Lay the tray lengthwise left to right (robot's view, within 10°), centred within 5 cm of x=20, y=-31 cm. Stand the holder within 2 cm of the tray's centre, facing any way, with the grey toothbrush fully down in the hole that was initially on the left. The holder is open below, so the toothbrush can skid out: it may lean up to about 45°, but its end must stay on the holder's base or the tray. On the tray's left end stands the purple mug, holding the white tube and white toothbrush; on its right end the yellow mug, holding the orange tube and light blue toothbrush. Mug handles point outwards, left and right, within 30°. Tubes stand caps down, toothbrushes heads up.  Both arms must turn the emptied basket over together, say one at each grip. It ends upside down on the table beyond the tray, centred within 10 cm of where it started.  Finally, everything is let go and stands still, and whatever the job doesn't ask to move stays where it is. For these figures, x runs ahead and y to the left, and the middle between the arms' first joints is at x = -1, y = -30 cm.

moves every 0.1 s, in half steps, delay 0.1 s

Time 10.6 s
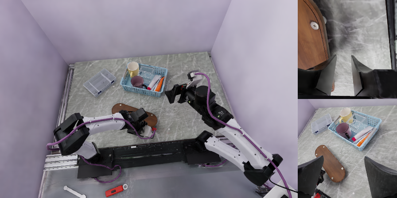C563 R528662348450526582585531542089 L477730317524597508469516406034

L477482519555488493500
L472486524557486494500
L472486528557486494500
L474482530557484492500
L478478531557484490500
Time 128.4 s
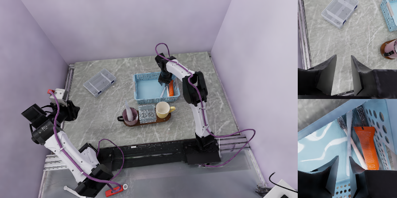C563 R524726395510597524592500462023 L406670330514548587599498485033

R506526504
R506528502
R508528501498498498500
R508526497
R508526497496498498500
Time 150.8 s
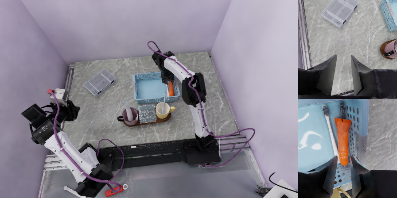C563 R533713391530593523595470498029 L406670330514548587599498485033

hold
R497500508504498502510
R495502516506498502510
R501516520506498502508
R507528520506498502500
R513542519
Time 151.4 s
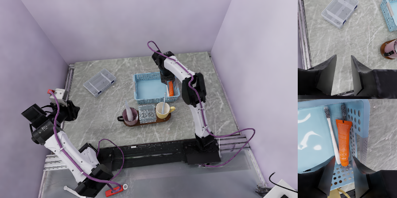C563 R533714392529593525596471498038 L406670330514548587599498485033

R521552513
R521550513500502500500
R517546513
R509534513
R508536506
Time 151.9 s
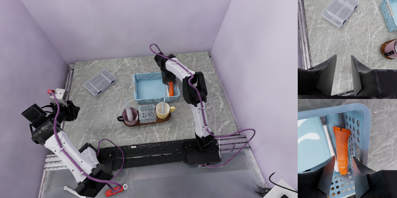C563 R536720394529592525596471498039 L406670330514548587599498485033

R506532506
R504536504
R506540502
R506538500
R506536500
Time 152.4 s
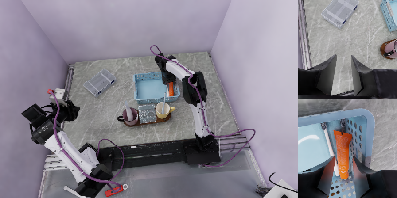C563 R536723395528592526596471498039 L406670330514548587599498485033

R506536498
R506536498
R508538495496502498500
R508536493494502498500
R508532495
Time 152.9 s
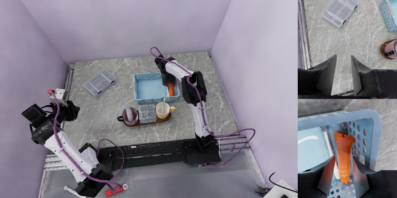C563 R536726395528592526596471498039 L406670330514548587599498485033

R508528495
R508524495
R508520497
R508520497
R506518496
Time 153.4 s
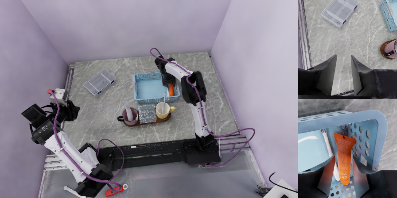C563 R536727395529593525596471498039 L406670330514548587599498485033

R506514496
R506506498
R506506498
R506506498
R506506498
R506506498
R506504498
R504504498
R504504498
R504504498
R504504498
R504504498
R504504498498500498462
R504504498498500498462
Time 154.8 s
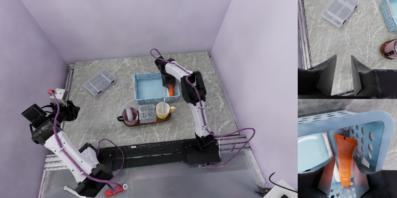C563 R537729394529593524596471498033 L406670330514548587599498485033

R500500498500500500474
R498496498500500498478
R498496498500498498478
R498496498500498498478
hold
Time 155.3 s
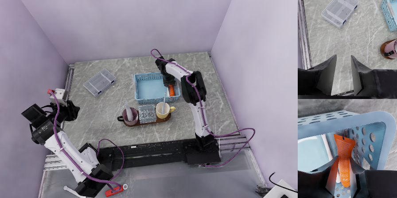C563 R538729394529593524596470498021 L406670330514548587599498485033

R494500498500498500483
R494500498500498500483
R494500498500498500483
R494500498
R494500498
R494500498
R494500498
R494500498
R494500498
R494500498
R494500498
R494500498
R496496504504500500490
R497494510508500501490
R497480514516502499490
R495466520526502500490
R493438516536502496490
R491414513544502495490
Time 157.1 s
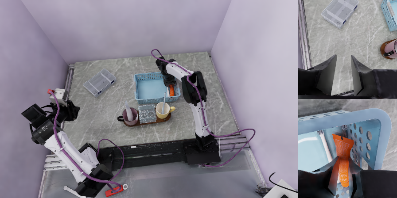C563 R538729394529592526596471497018 L406670330514548587599498485033

R487380515553502493490
R477348519558502496490
R468354524554500501490
R462338528560498504490
R463334522560498504490
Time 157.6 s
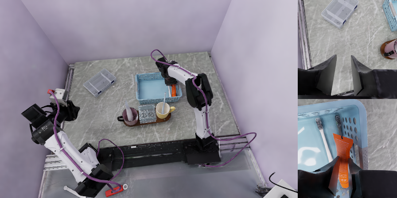C563 R540719394534585541594466491017 L406670330514548587599498485033

R466330506558496504490
R466354504548496505490
R468348496548496505490
R475346478542492505490
R481340457538488502490
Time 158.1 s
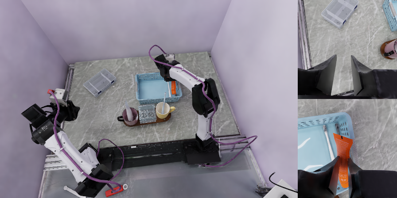C563 R538703393534575557593467487017 L406670330514548587599498485033

R480358463532490504490
R487348453530488502490
R494352443526488500490
R492344435528484500490
R491360447526486502490
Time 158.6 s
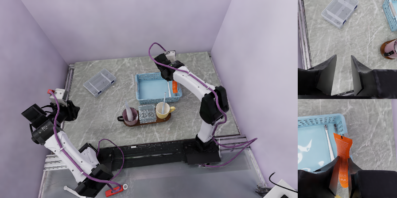C563 R537687386531569566594467489016 L406670330514548587599498485033

R491352451530488504490
R485352457540486507490
R473338456550482509490
R472354464547484511490
R473372454551482513490
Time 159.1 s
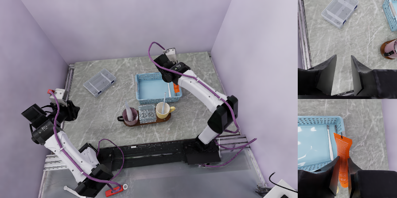C563 R534671378525560576595468494016 L406670330514548587599498485033

R473402446551482511490
R465426426554476509489
R457422417557474514489
R468414444551482519489
R471412446551486523490
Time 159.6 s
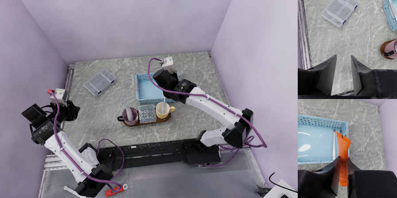C563 R530666365512544589594466504013 L406670330514548587599498485033

R472416442550488527490
R476432442543490523490
R464428434540484531490
R462422435540484539490
R460430435536482538490
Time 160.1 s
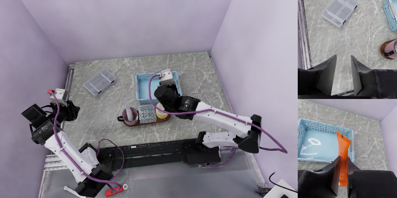C563 R524664355500527596595469508013 L406670330514548587599498485033

R444446442532476540490
R434456462527476544490
R444460474522480539490
R452472491516486531490
R462472504512492527490
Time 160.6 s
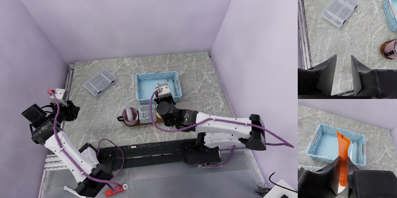C563 R516667347485515598595476518012 L406670330514548587599498485033

R465484510509494521490
R469492510507494516490
R473484508507494516490
R476476504505494518490
R476472500505492516490
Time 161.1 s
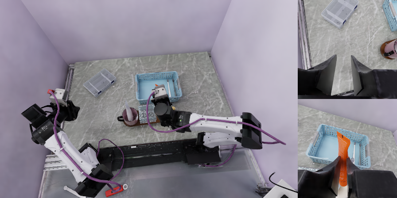C563 R513672350486513598595475517012 L406670330514548587599498485033

R478472499505492516490
R480474499505492514490
R482478499503494514490
R482476499503494512490
R482472497503494514490
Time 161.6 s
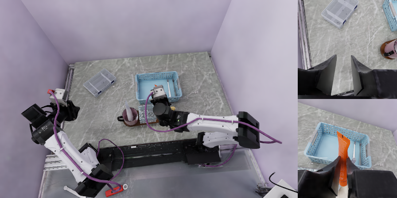C563 R512675351487514598595473517012 L406670330514548587599498485033

R482468495505492516490
R482464495505492518490
R482462495505492518490
R480458495505492518490
R480458493505492518490
